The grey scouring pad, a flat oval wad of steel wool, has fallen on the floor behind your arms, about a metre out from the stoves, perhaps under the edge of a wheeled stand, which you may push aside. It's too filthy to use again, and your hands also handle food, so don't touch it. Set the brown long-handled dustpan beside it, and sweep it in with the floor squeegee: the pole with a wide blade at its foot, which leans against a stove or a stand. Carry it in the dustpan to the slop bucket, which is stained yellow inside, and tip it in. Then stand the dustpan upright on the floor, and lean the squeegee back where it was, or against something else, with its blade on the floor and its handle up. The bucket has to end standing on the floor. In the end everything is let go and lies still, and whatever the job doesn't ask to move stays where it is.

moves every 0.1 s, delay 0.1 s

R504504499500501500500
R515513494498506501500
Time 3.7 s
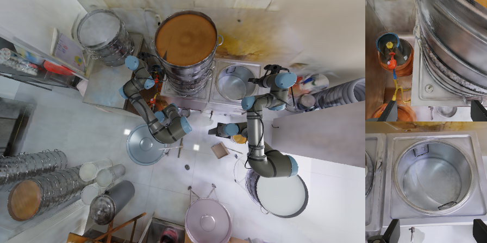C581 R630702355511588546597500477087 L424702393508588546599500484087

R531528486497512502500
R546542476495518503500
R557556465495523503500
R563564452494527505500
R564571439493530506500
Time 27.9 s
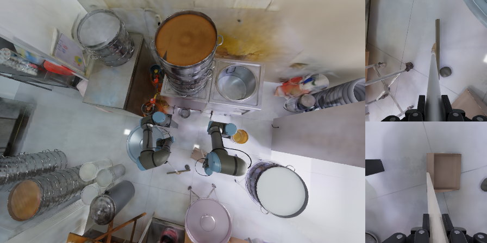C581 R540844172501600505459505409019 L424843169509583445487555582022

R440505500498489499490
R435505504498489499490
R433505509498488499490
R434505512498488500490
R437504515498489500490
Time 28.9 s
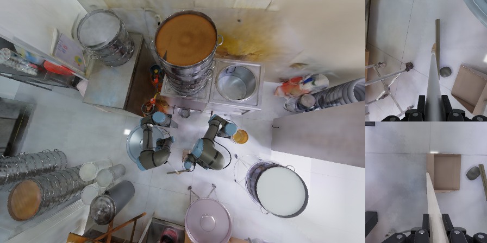C581 R490846180501600499488499401019 L424843169509583445487555582022

R498501502
R500501502
R500501502
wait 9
R500503500 L499502495
R499504500 L499504489499502500490
R498506500 L499507486
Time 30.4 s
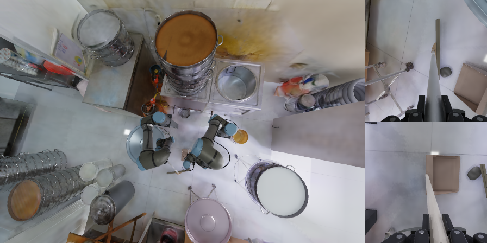C581 R490848180501600500489500401019 L423844167508583445488556582022

R496504499499499500490 L500508487499503501490
R496505499 L502510490
R497505499 L501512492
R498505498499499500490 L502514495
R497505498 L502515497
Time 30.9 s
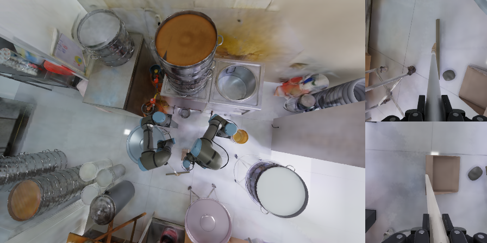C581 R489850181501600499490499401019 L424848163507583444489556582022

R497504498499498499490 L501515498500501500490
R497505499 L501515498
R498505499 L503512501
R498505499 L505509504501501500490
R497504498499499500490 L507502509502501500490
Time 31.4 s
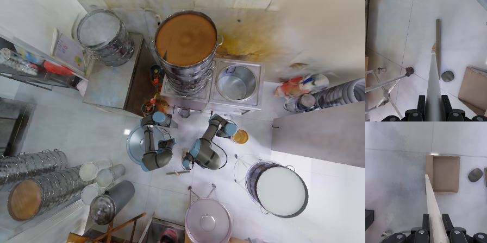C581 R488852181502600499492499400019 L425854163506583444490556582022

R497505499 L506497511503501500490
R497505499 L507493513503501501490
R497505499499499500490 L507492511
R498502498 L507492512502502501490
R499501498 L507492511
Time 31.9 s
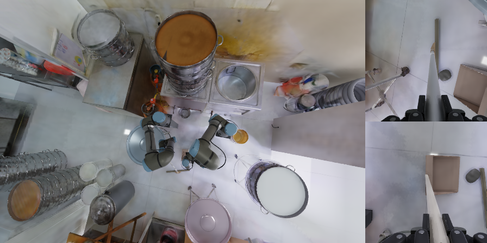C581 R487854181502600498493498400019 L428852168504585447491553584022

L508492511502502500490
L507492511502501500490
L507492511503501500490
L506492511
L507492511502501500490
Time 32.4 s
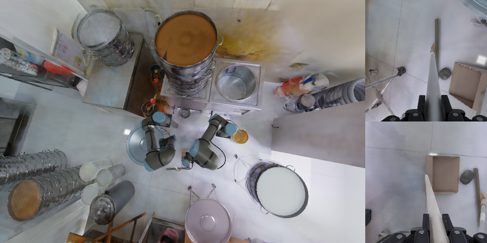C581 R487854181502600498493498400019 L431849174503587451492550587022

L507492512502502500490
L507491512503502500490
L506492512503502500490
L506492512
L506493512502501500490
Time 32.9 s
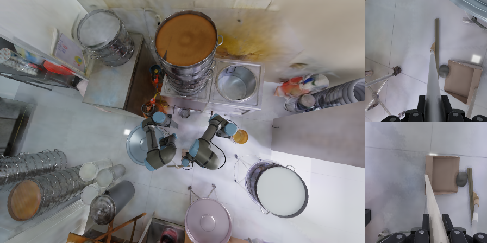C581 R487854181502600498493498400019 L434845179502589454495546589022

L506492512502501501490
L505491512
L504491513502500501490
L503491512
L503490512502500500490
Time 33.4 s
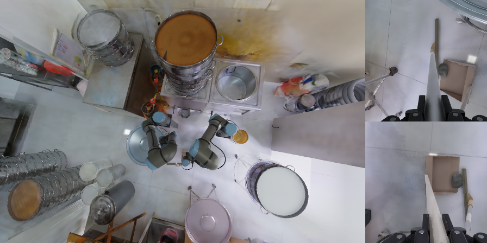C581 R487854181502600498493498400019 L436842184501590456495544590022

L502490512
L501488506502500500490
L501487501
L501486495
L500487492
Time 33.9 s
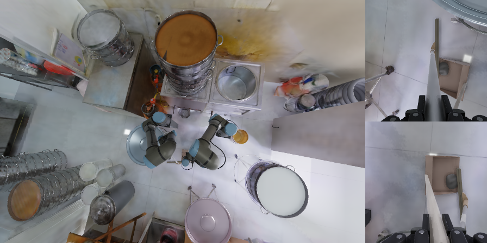C581 R487854181502600498493498400019 L436837187501591458495542591022

L499492493
R500495500 L499492492
R500491500 L499492492
R500487500 L499488489
R500486501 L499489488
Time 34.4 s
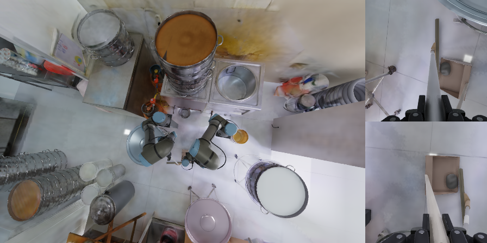C581 R487852180502600497494498400019 L436833183501591458495542591022

R500486501 L499488488
R500485501 L499489488
R500486501 L499488489
R500486501 L499489489
R500491501 L499492493
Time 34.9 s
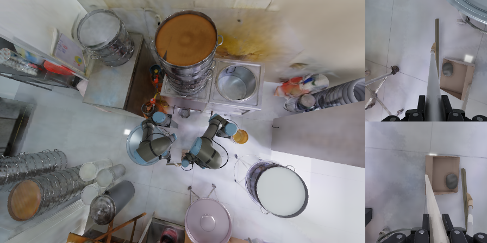C581 R487847180502600497494498400019 L436829178501591458495542591022

R500495501 L500496496
hold
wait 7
R503490512499499499490
R513470540498498497490
R524453566496497495490
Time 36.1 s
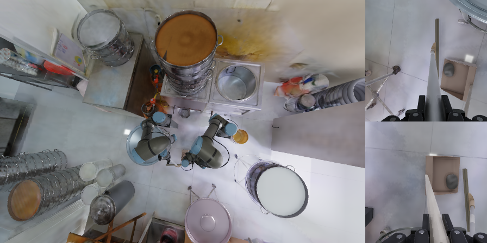C581 R490839189504600496495496400019 L436828177501591458495542591022

R525457562496497496490
R515477533497498498490
R505494508
hold
hold
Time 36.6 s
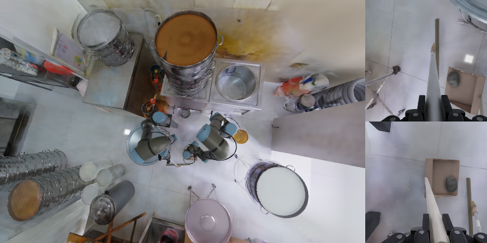C581 R495831201507600493497493400019 L436828177501591458495542591022

hold
R502499496500499500490
R510494489500496500490
R521486478500490500490
R534478468500485500490
R546472461499480500490
R559468457499476500490
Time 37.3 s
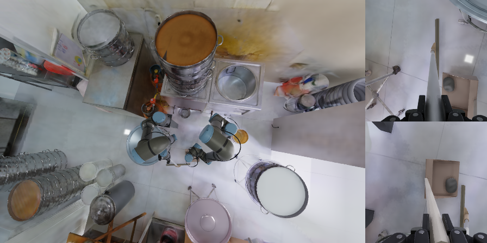C581 R505824191508600494513493401019 L436828177501591458495542591022

R571463456499471500490
R582461458499468500490
R591459464499465500490
R599460473498463500490
R603461484499461500490
